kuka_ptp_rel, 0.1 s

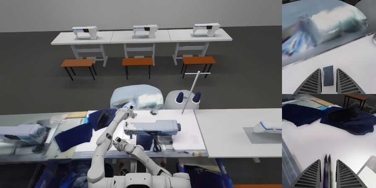R joints -63 2 -50 -120 14 -78 -11, 404 252 66, 47 57 -68, 77 -64 0, 38. L joints 15 16 50 -55 -50 56 3, 749 74 18, 52 -24 -82, -41 -91 1, 38. Camera -70 -28 1319, 66 2 -75, 0 -100 -2

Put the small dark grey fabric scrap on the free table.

R: GRIP(39.5)
L: PTP_REL {A1 0.54, A2 0.64, A3 -0.24, A4 -1.39, A5 -0.26, A6 -0.12, A7 0.38}
L: GRIP(37.9)
